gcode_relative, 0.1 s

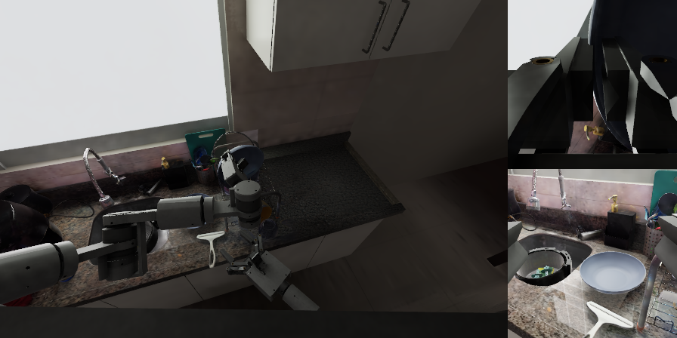R 400 66 347, 67 73 -15, 74 -68 0, 73. L 692 92 454, 92 24 -30, -12 -55 -83, 5. Base. Camera 106 -1 1043, 66 0 -75, 1 -100 1

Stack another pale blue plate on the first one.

T1 G91 G1 X0.0 Y0.0 Z0.0 A0.0 B0.0 C0.0 S74.2
T2 G91 G1 X-10.5 Y15.0 Z-6.0 A-3.3 B0.3 C2.4 S0.0
